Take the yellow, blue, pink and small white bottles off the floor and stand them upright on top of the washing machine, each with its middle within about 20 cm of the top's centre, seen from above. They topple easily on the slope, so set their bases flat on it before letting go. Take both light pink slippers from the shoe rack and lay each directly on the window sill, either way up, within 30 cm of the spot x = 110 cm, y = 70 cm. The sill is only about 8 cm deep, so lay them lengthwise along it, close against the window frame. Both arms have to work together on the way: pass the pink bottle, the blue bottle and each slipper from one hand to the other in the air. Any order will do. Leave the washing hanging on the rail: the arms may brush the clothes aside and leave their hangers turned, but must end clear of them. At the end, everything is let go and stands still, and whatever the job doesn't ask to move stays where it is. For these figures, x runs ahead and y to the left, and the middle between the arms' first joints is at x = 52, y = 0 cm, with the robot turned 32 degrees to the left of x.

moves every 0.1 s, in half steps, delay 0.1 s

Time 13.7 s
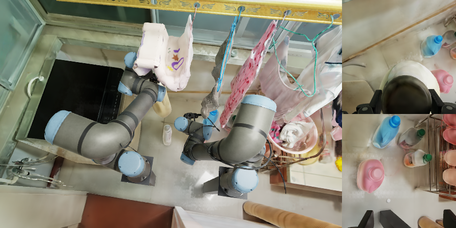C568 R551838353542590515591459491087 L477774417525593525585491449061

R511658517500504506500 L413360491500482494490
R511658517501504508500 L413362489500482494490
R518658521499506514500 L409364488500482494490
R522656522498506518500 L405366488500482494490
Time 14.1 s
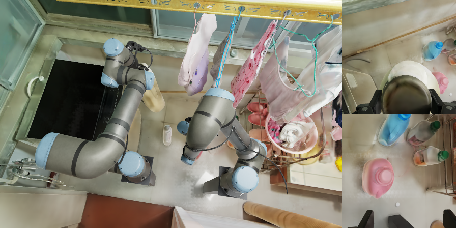C568 R553866356538592514592464489087 L462750415526593527590487458061

R531654530494508525500 L399372486500482494490
R535650533490508527500 L392376485500482494490
R545648538487510535500 L382390486498482496490
R549646540485510539500 L372400487498482498490
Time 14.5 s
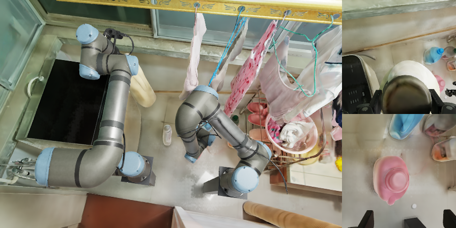C568 R557890361526596509596476486087 L446730413526592529593484468061

R549634536487510537500 L361424490496484502490
R541624531491508533500 L351438492495484506490
R523594516496506518500 L343458495493486509490
R510574505499502508500 L341468497493488509490
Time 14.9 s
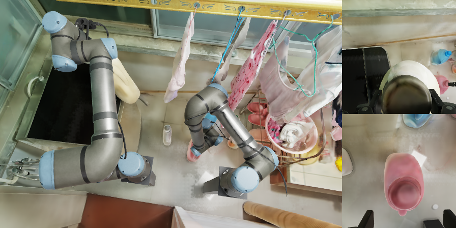C568 R565915368504600501598496481087 L421714411522593529596484478061

R500536498 L339478499495490508490
R502518498 L340480501495490508490
L338482503495492508490
L338482505495492508490
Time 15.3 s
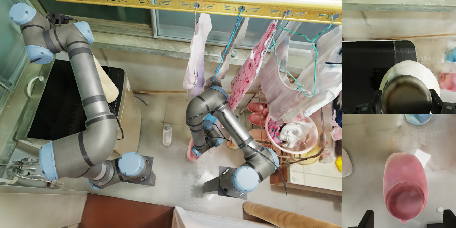C568 R566924368500600500598500480087 L389709411514595527598489486061

L338476507499494510490
L338470509501492512490
L342460511505494516490
L345452513507494517490
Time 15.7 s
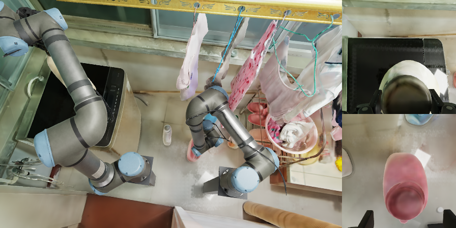C568 R566924368500600500598500480087 L359704413507596527599496491061

L354454510512498519490
L358460510512498519490
L396498509509500515490
L424528508507500511490
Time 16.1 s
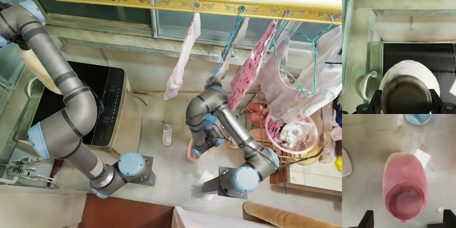C568 R566924368500600500598500481087 L336697414497595532600506493061

L472554502
L490552499500500500490
L506532498
L504512500
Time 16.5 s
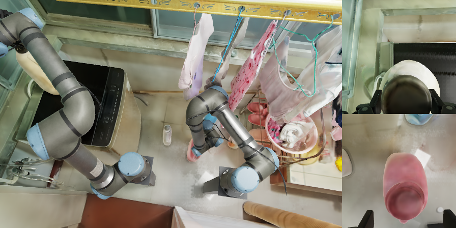C568 R567924368500600500598500481087 L327704415493594534599510493061

hold
hold
hold
hold
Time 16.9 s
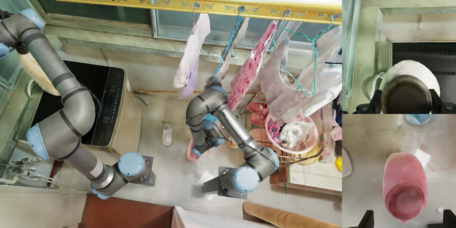C568 R567924368500600500598500480087 L327705415493594534599510493061

hold
hold
L500502500
L500504500
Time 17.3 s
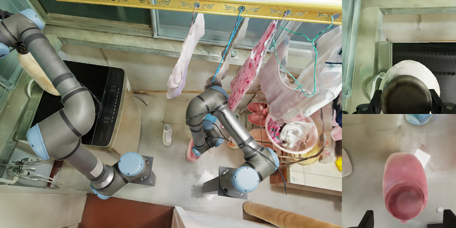C568 R567924368500600500598500480087 L328705415493594534599510493061

L498506500
L498506500
L498506500
L500508498
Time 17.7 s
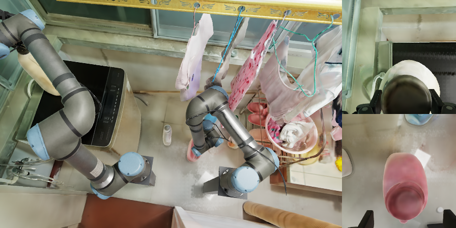C568 R567924368500600500598500480087 L327706415493594534599510493061

L500506498
L500504498
L498504500
L498504500
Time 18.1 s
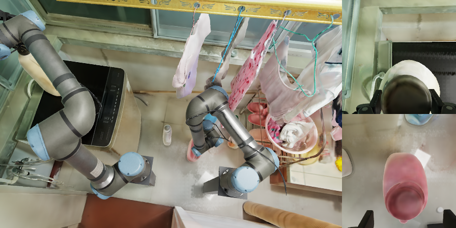C568 R567924368500600500598500480087 L328707415493594534599510493061

L498506498
L498506498
L498506498
L498504500
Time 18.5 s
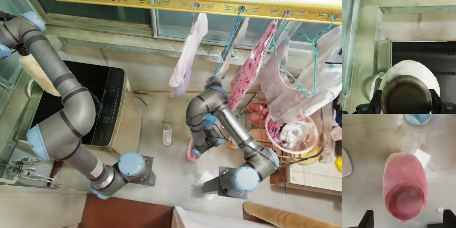C568 R567924368500600500598500480087 L327708415493594534599510493061

L498506500
L500506500
L500506498
L500504498
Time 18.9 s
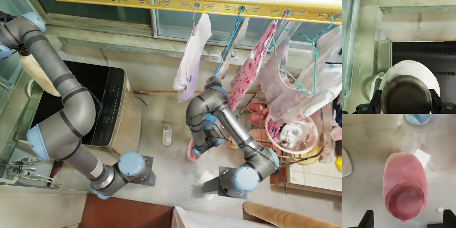C568 R567924368500600500598500480087 L327709415493594534599510493061

L498504500
L498504500
L498506500
L498506498
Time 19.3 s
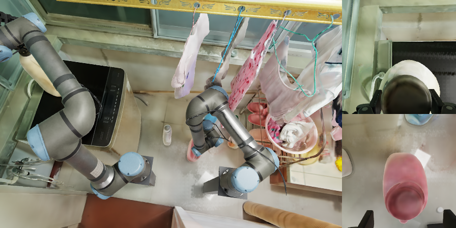C568 R567924368500600500598500480087 L327709415493594534599510493061

L498506498
L498504498
L500504500
L500504500
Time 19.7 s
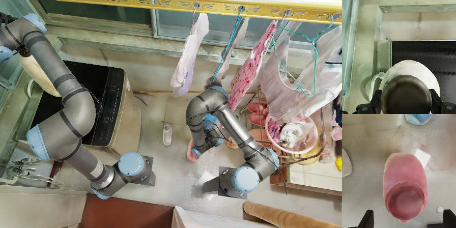C568 R567924368500600500598500480087 L327710415493594534599510493061

L500506500
L498504500
L498504500
L498504500
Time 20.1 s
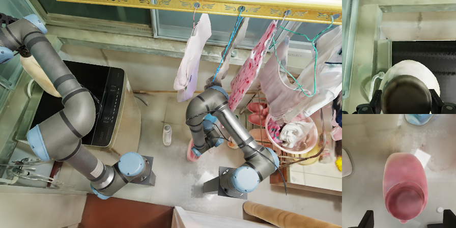C568 R567924368500600500598500480087 L327711415493594534599510493061

L498506500
L500506498
L500506498
L500500500
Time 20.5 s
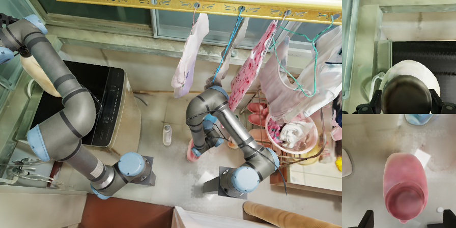C568 R567924368500600500598500480087 L327711416493594535599510493061

hold
hold
hold
hold
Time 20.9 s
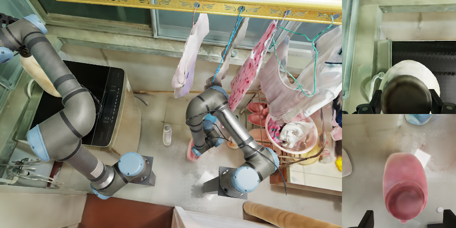C568 R567924368500600500598500480087 L327711415493594534599510493061

hold
hold
hold
hold
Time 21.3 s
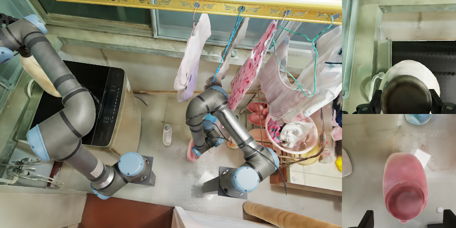C568 R567924368500600500598500480087 L327711415493594534599510493061

hold
hold
hold
hold
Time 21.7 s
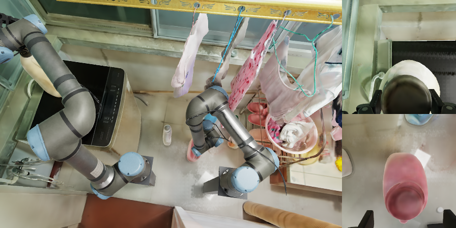C568 R567924368500600500598500480087 L327711415493594534599510493061

R500522500
R500544500
R500566500
R500572500
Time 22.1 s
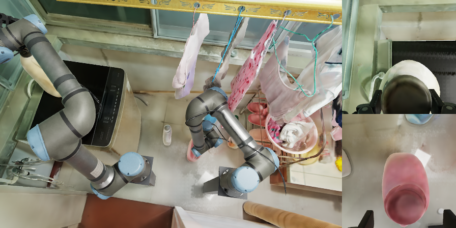C568 R566929368500600500598500480087 L327711415493594534599510493061

R500568500
R500560498
R500548498
R500544498
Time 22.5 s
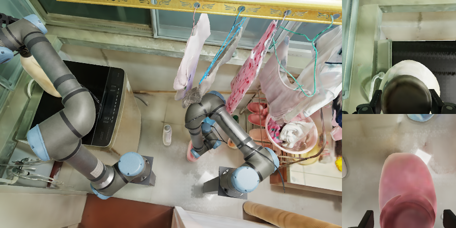C568 R566940368500600500598500480087 L327711415493594534599510493061

R500526500
R500514498
R500502500500498500460
R500500500500498500460
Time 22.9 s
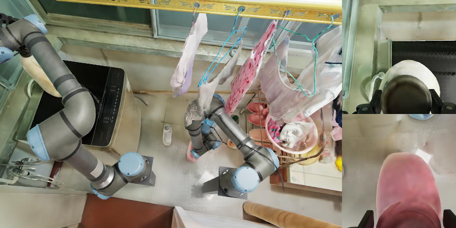C568 R567945368500600500598500480087 L327711415493594534599510493061

R498498500500498500460
R500498500500500500460
R500498500500500500460
R500498500500500500460
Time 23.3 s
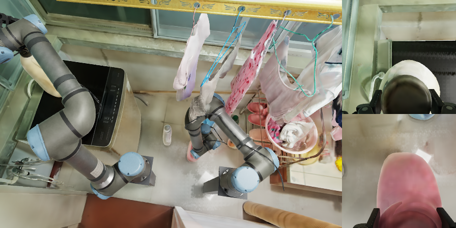C568 R566945368500600500598500481073 L327711415493594534599510493061

hold
hold
hold
hold
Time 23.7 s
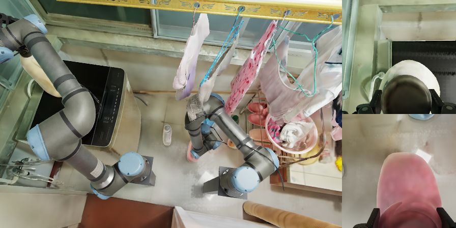C568 R567945368500600500598500481073 L327711415493594534599510493061

hold
hold
hold
hold
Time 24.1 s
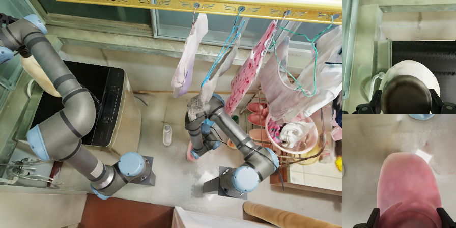C568 R567945368500600500598500481073 L327711415493594534599510493061

hold
hold
hold
hold
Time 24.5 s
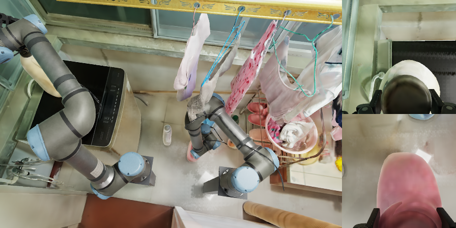C568 R567945368500600500598500481073 L327711415493594534599510493061

hold
hold
R500476500 L500500498500500500527
R500454500 L502500498500500500527
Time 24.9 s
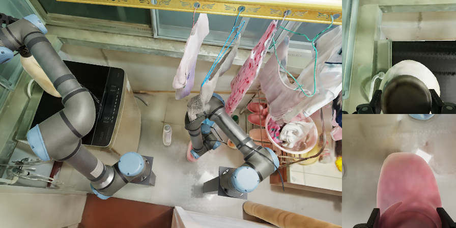C568 R567945368500600500598500481073 L327711415493594534599510493061

R498428502 L502498498500500500527
R494422504 L500498498502500500522
R475408490503502494490 L501474492502500502509
R456402478505506488490 L505452484
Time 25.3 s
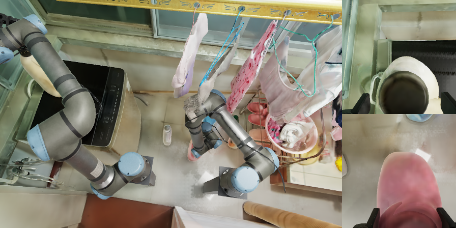C568 R567933368501600500598499481073 L327712415493594534599510493087

R431386462509510483490 L506426473
R422378456509514483490 L503418470
R413370449509516487490 L519414468502502498500
R414370451509518489490 L538420471503504494500
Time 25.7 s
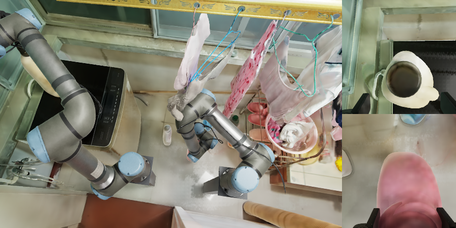C568 R557916362510599503597492475073 L328701411492593535599511493087

R420366452508522495490 L590440476511512487500
R424364456506526498490 L629452481517518483500
R433356461502532502490 L664480488520524478500
R435354465500534502490 L668492494522524478500
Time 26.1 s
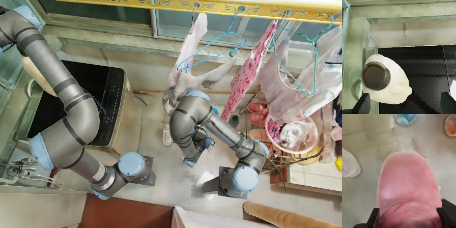C568 R542890352515599506591488460073 L345690407503591541599503485087

R448348472498538504490 L670512496524524476500
R452346476496538504490 L670516496524524478500
R464342479496540502490 L666522496524524478500
R468340481496540502490 L666524494524524478500
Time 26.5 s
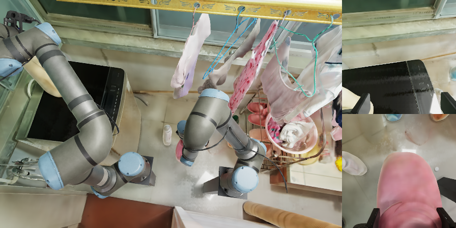C568 R533866347515599502581489442073 L371691406521584551596493472087

R478340480498542500490 L666528492526522478500
R482340481500542502490 L666530490526522478500
R490338479500542500490 L665532486526524478500
R494338480502540502490 L665534482526526476500
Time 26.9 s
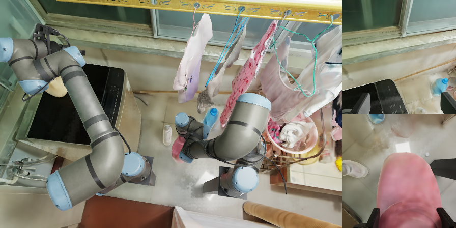C568 R529838343515599496563487423073 L401696405539571559589486457087

R504338480502540500490 L665534476524526476500
R508338479504538500490 L664534474524526478500
R518338480502538500490 L662534468524528478500
R522340480504538502490 L661536462524530478500
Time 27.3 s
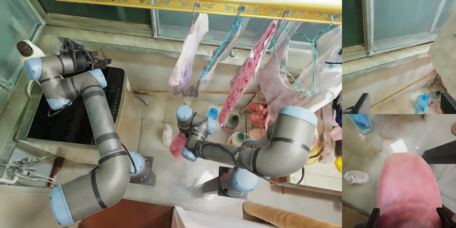C568 R531806339514599493539488409073 L434703401560552560577481439087

R533342483504538504490 L657536453522532478500
R537344485504536504490 L656534447520534480500
R545344488504534506490 L653534439518536480500
R547346488504534506490 L653534433516536481500
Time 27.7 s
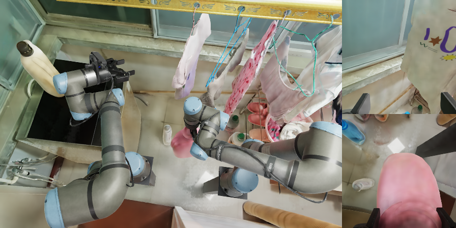C568 R537778336512599493517491402073 L462710393578535552560482422087

R553346492509534507490 L646536426517538483500
R555348491509534509490 L644536420517538485500
R556360495511530511490 L639536410515540485500
R552372496509528511490 L637534404513540485500
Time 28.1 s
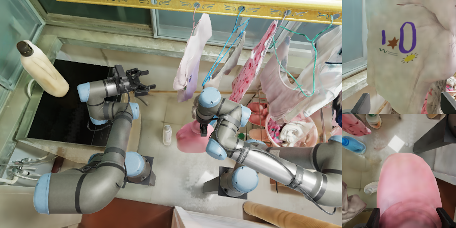C568 R545754335507600495498495400073 L486715381590523538542485410087

R540404499509520507490 L632534399513540487500
R532426499506516505490 L630534397513540487500
R516464501504508504490 L625534391513542487500
R506482500 L621532388511542485500
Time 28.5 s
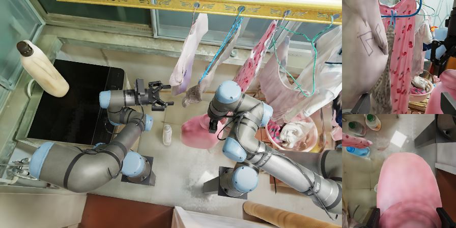C568 R554734334501600499483500401073 L513722361599511513514492401087

L609530391511540487500
L602528397509536487500
L576522421507526489500
L555516439505520492500
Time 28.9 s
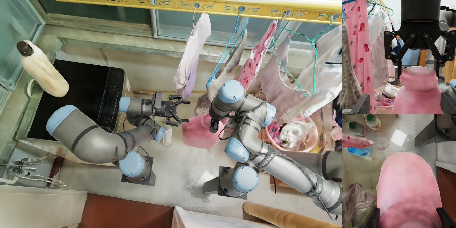C568 R554733334501600500482500402073 L532727342599503489489499401087

L526506470502510496500
L511502487
hold
hold
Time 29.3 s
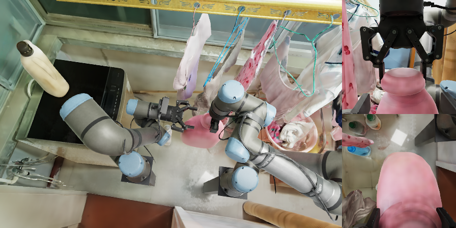C568 R554733334500600500482500402073 L537729337598500482482500402087

hold
hold
hold
hold
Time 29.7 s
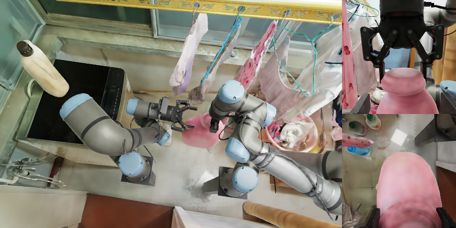C568 R554733334500600500482500402073 L537729337598500482482500402087

hold
hold
L516498497
L534496495500504500500
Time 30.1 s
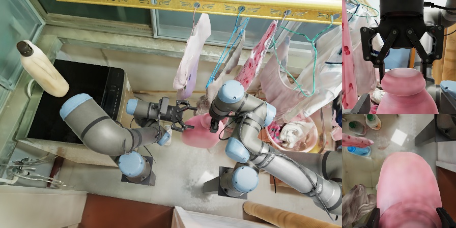C568 R554733334500600500482500402073 L538729337598500482482500402087

L549496492
L551498492
L547500490
L544500492
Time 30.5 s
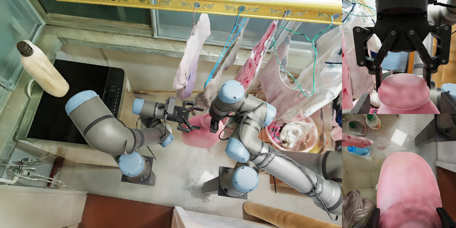C568 R554733334500600500482500402073 L546728335598500481481500402087

L536500493
L532502493
L520500496
L510500499
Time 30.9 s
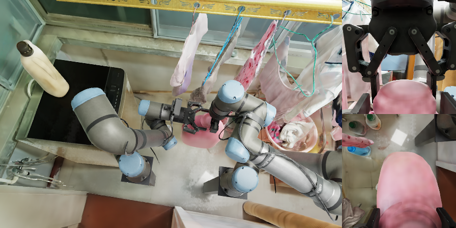C568 R554733334500600500482500402073 L551728334598500481481500402087

L502500500500502500460
L500500500500502500460
L500502500500500500460
L500500500500500500460
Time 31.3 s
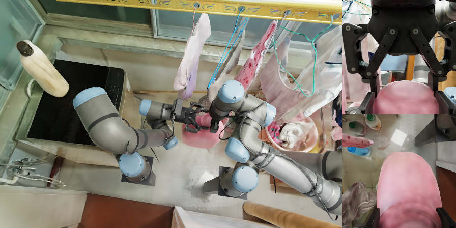C568 R554733334500600500482500402073 L552728334598500480480500402077

L500500500500500500460
L500500500500500500460
hold
hold
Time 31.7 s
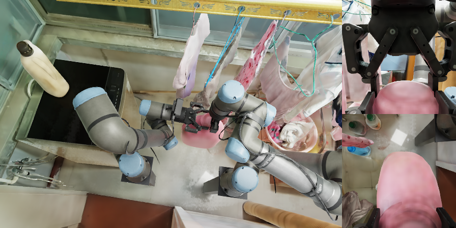C568 R554733334500600500482500402073 L552728334598500480480500402077

hold
hold
hold
hold
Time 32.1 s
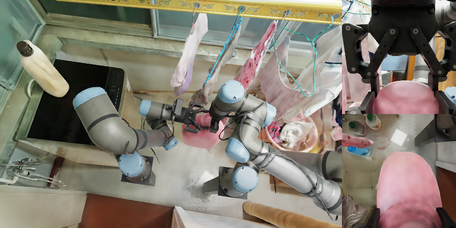C568 R554733334500600500483500402073 L553728334598500481481500402077

hold
hold
hold
hold
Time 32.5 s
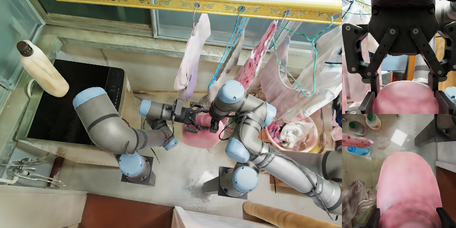C568 R554733334500600500483500402073 L553728334598500481481500402077

hold
hold
hold
hold
